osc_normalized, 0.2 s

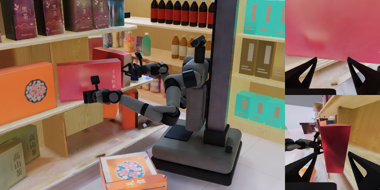R 429 176 501, 69 72 1, 72 -69 -1, 89. L 537 350 397, 71 -66 -26, -68 -73 1, 88. Base. Camera -378 1757 1002, 38 -86 -34, -92 -40 0

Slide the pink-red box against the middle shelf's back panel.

[-0.022, 0.013, -0.123, -0.019, 0.009, 0.032, -1.00, 0.044, -0.033, 0.026, 0.021, -0.020, 0.029, -1.00, 0.000, 0.000, 0.000]
